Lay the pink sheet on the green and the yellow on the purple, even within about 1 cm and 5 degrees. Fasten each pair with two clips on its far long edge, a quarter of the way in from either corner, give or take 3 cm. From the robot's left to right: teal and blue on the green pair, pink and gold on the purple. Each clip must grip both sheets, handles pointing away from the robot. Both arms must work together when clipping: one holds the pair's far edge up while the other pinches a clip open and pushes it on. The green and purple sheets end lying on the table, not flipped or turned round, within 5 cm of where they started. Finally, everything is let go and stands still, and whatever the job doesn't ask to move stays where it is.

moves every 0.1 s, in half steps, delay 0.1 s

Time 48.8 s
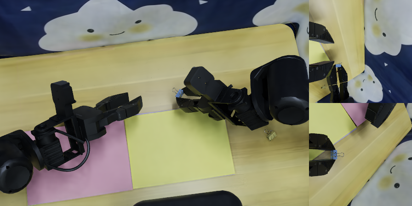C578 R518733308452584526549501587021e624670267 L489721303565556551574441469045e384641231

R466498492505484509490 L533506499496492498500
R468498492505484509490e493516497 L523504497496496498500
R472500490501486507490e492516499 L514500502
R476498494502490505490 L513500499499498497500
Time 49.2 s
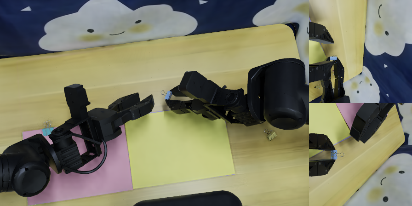C578 R511733306444580522538501592021e623672267 L495722303563556554575439475045e388643239

R481496498502492505490 L511500500501496498500
R486498496501494503490 L508502497
R488500497501494503490 L506500496
R486500498501494503490
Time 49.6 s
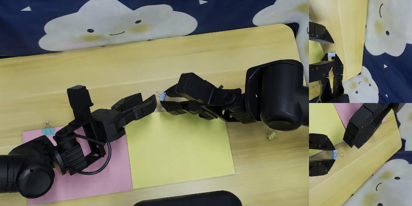C578 R507733305441578520533501594021e622673267 L496722303562556555576439477045e389645241

R485498500503494503490
R487498501503494503490
R496498500
hold
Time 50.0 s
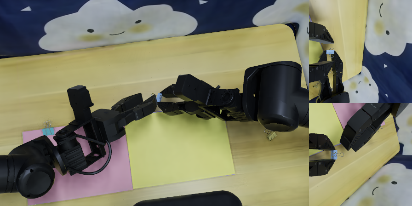C578 R505733305438577518529501596021e622673267 L497722303562555555575439477045e389645241

R499498502500500500504
R499498502500500500490
R499498502500500500493
R499498502500500500493
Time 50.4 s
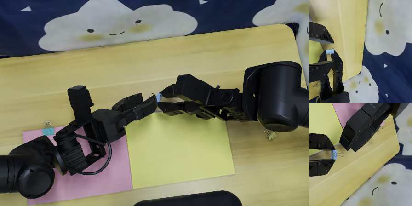C578 R505733305438577518529501596021e622673267 L497722303562555555575439477045e389645241

R499498502500500500493
L508506508
L518512514
L523518521
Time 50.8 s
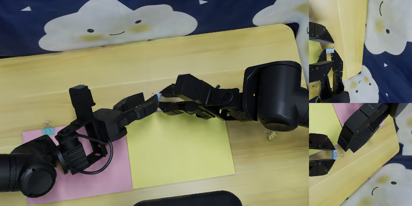C578 R505733305438577518529501596021e622673267 L498723304563555555575438476045e390645243

L527522523
L521518518
L512514512
L503508508497498501474
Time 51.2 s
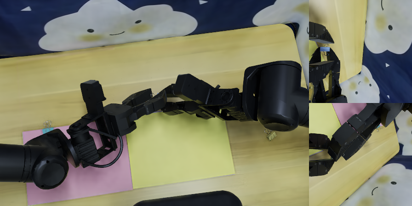C578 R505733305438577518529501596021e622673267 L503726308563555555575438476045e395647250

L498504504499498502474
L497500501500500500480
L503496499501502498492
L503498499501502498494
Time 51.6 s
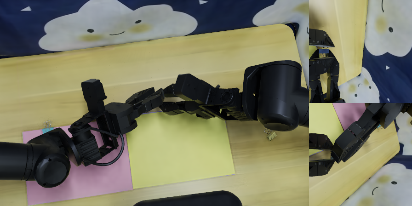C578 R505733305439577518529500596022e622673267 L503727309561556555576439478025e395648251

L503498499500502500495
hold
L500500500500500500506
R500500500499500502514
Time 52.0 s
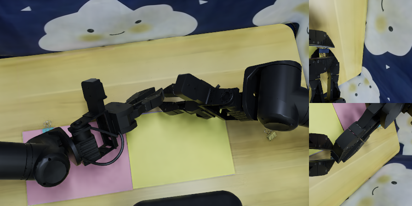C578 R505733305438577518529500596022e622673267 L503727309562556555576439477023e395647251

R501500498499500502514
R503504499500500500511
R505506498501500498505
R505504498 L493496501500500500506
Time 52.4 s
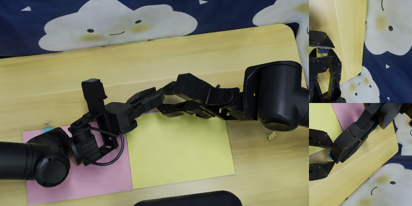C578 R504733305437576518528501596034e622673267 L503727308562556555576439477021e395647250

R505504498 L488490503
R507508499 L471480507500500500490
R507510499 L459474508500502500489
R502510495 L444474499502510501489
